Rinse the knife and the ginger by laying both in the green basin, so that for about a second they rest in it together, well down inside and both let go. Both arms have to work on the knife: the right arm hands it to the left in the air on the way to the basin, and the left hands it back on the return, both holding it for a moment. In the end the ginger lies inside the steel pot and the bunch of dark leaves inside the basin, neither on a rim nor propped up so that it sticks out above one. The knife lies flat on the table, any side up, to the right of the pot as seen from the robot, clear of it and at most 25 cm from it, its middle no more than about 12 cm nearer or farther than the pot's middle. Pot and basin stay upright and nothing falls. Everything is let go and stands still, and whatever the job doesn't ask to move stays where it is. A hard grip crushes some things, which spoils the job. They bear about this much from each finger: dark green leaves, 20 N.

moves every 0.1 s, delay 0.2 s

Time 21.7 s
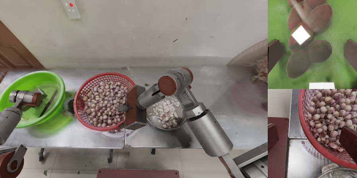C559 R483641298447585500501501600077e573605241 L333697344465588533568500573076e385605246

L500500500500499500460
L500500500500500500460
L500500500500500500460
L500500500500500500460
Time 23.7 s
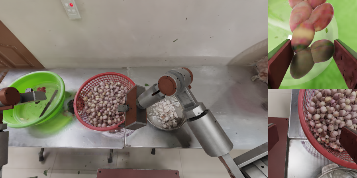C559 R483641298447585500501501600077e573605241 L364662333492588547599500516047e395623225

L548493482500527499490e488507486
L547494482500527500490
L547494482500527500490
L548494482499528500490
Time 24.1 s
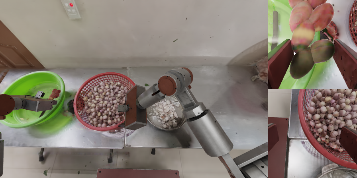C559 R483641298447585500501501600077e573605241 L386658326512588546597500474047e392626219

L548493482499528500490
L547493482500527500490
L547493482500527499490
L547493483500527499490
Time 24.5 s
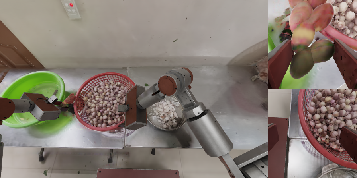C559 R483641298447585500501501600077e573605241 L407656317530588536577501436047e390626218

L547492483500527500490
L547492482500527500490
L547493483500527500490
L549493484500527500490
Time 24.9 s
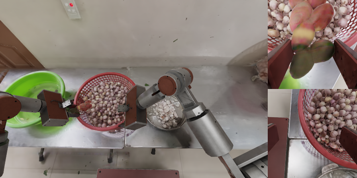C559 R483641298447585500501501600077e573605241 L427653309542588521544501410047e389624222

L551492484500526500490
L550494489500518500490
L549496493500511500490
L545498497500505500490
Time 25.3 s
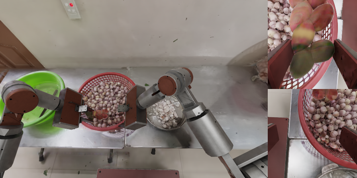C559 R483641298447585500501501600077e573605241 L449650302546588503507500400047e394621230

L541499500
L523499500
L506499500e497499502
Le493499501
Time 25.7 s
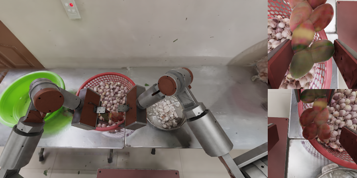C559 R483641298447585500501501600077e573605241 L467650300546589500499500400047e403619233

hold
hold
hold
R494509504500498501500
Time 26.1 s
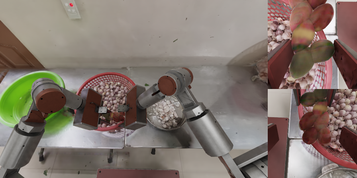C559 R483641298447585500501501600077e573605241 L467649300546589500500500400047e403619234

R489519508500497501500
R489520505
R489517501
R494509500
R498502500
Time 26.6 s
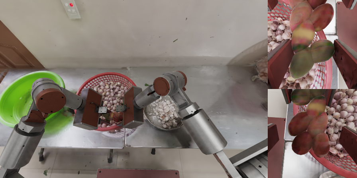C559 R479648301447585499499501600077e571604241 L467649300546589500500500400047e403619234

hold
hold
R500500500500499500460
R500500500500499500460
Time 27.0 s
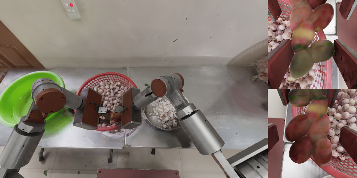C559 R478649301447584499499501600077e570604241 L467649300546589500500500400047e403619234

R500500499500500500460
R500500500500500500460
R500500500500500500460
R500499500500500500460
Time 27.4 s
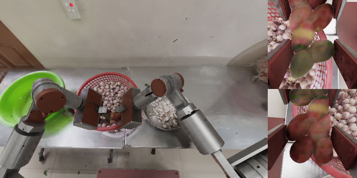C559 R478649301447585499498501600054e570604241 L467649300546589500500500400047e403619234

hold
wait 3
L500500500500500499522
L500500500500500499522
L500500500500501500515
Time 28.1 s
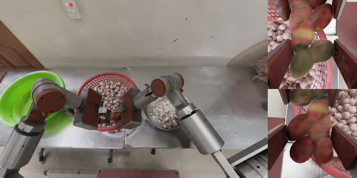C559 R478649301447585499498501600054e570604241 L467649300547589500500500400050e403619234

hold
hold
hold
R519501501 L491484500
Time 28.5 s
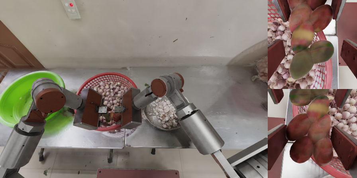C559 R478649301447585499498501600054e571604241 L468649300547588500499500400068e402618234

R538501501500501501490 L481469501500499500500
R551506511500508500490 L464481511501491500500
R557512520500515500490 L450498520501484499500
R558515524500518500490 L446508523501481499500
R558516525500519499490 L446512524501480499500
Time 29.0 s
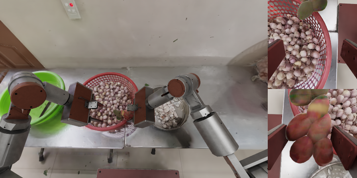C559 R494650304446584503507500600054e581610239 L456641303547588504508501400068e398617235

R555520525500518499490 L446514524501480499500
R553525524500518500490 L446514525501480499500
R550533522500517500490 L446514524501480499500
R546538520500516500490 L445513524501480499500
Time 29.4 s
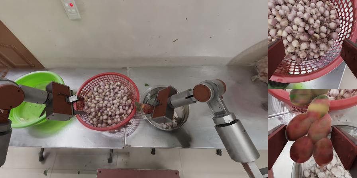C559 R518658314449584518534500594054e595617233 L433646315545587520537502407068e389620229

R541543518499515500490 L446513524501480499500
R538547517499513500490 L446513524501480499500
R534545515500512500490 L446514524500481499500
R531542513500511500490 L446513524501481499500
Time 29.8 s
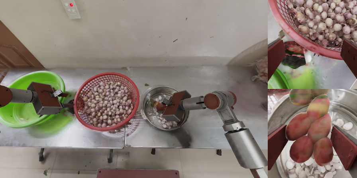C559 R537674323455584529555501584053e603622226 L410652326539585535564502423068e383621226

R518530507500506500490 L446512524501480499500
R507520502 L446513524501480498500
R502514501 L447515525501481499500
R500511500 L448518524501481499500
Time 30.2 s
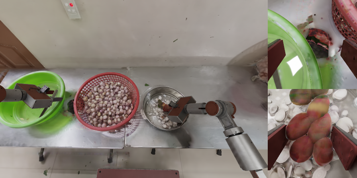C559 R548690327459585535565500576053e604623223 L386658336528584546584501446068e380620226

R499506500 L451524523502482499500
L454532520501483499500
L465540516500487499500
L474546512500491500500
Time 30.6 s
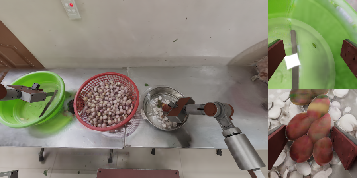C559 R548693328459584536565500576053e604623223 L364668347516583553596500472068e378617229

L484544506500494500500
L492539503500497500500
L497521501
L499505500
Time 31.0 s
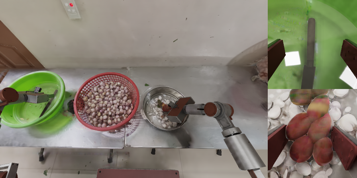C559 R548693328459584536565500576053e604623223 L354686351509583555599500484068e377614233

hold
hold
hold
R500498499
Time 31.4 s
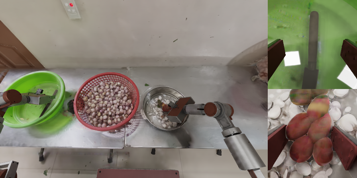C559 R548693328459584536565500576053e604623223 L353689352509583555599500485068e376613234

R500496499
R501498500
hold
hold
hold
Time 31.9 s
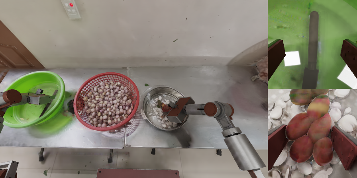C559 R547692328459584535565500576053e604623223 L353689352509583555599500485068e376613234

R500500500500500500514 L500503502500502500476
R500500500500501500512 L501507503500503500476
R500500500500500500507 L500508503501502499490
L500508502501502499500
L500508501
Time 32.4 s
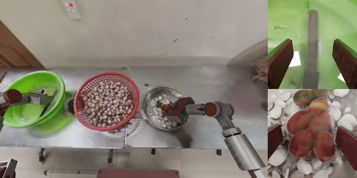C559 R548692328459584535565500576067e604623223 L354691353510583555598500482046e375611236

L500509500
L500508500
L500506501
L500503500
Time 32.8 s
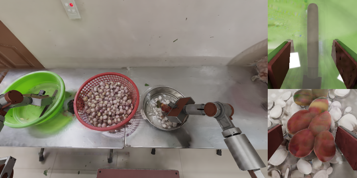C559 R548693328459584535565500576066e604624223 L354695353512582555598499481045e374609237

hold
hold
hold
hold
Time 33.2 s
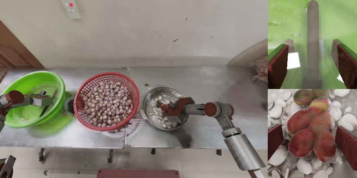C559 R548693328459584535565500576066e604624223 L354696353512582556598499481045e374609238

L500500500499500500460
L500500500500500500460
L500500501500500500474
L501501500500500500487
L500499500500500500487
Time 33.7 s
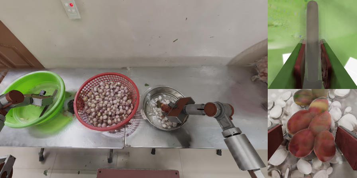C559 R548693328459584535565500576066e604624223 L354696353512582556598499481014e374609238

L500500499499500500487
hold
hold
hold
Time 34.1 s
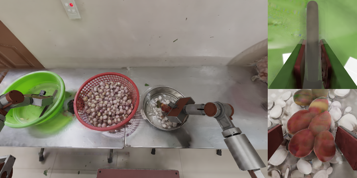C559 R548693328459584535565500576066e604623223 L354696353512583555598499481014e374609238

hold
R496481498 L502482499500501500490
R493462497500498499500 L505463498
R475461489500492499500 L513454492500505501490
R457465481499487499500 L519448488500508501490
R450466478500485499500 L528451484500512500490
R450466478500485499500 L535456481500515500490
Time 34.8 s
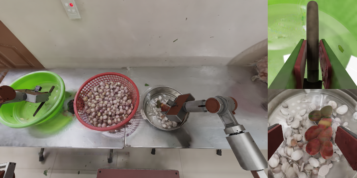C559 R540679324457585531559500581066e603622225 L357679352514582555597500475014e375613233

R450466478500485500500 L543466477500517500490
R449466478500485500500 L550477474500520500490
R449467478500485499500 L553485472500521500490
R448466478500485499500 L553490471500521500490
